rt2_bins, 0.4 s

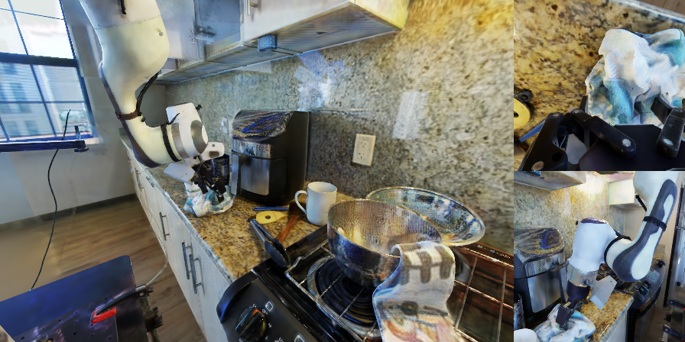R 495 298 46, 27 7 -96, -21 98 1, 86. Camera 207 -332 386, 58 74 -33, 79 -62 0

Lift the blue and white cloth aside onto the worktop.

0 129 128 124 128 128 129 119
